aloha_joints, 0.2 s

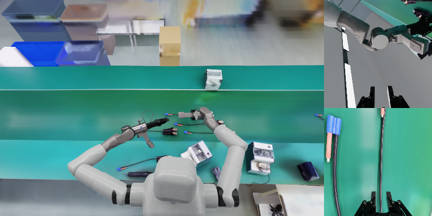R joints 78 27 -102 -55 15 19 35, 652 -166 44, 49 16 -86, 87 0 50, 19. L joints -70 64 86 -107 61 -10 22, 455 37 314, 40 -91 -5, 62 31 -72, 24. Camera -103 25 1312, 54 4 -84, 2 -100 -3
[-1.226, 1.119, 1.494, -1.872, 1.072, -0.169, 0.380, 0.34, 1.359, 0.463, -1.776, -0.965, 0.266, 0.327, 0.616, 0.27]

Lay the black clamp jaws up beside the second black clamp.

[-1.226, 1.119, 1.494, -1.872, 1.072, -0.169, 0.380, 0.36, 1.429, 0.575, -1.771, -1.162, 0.270, 0.409, 0.643, 0.29]
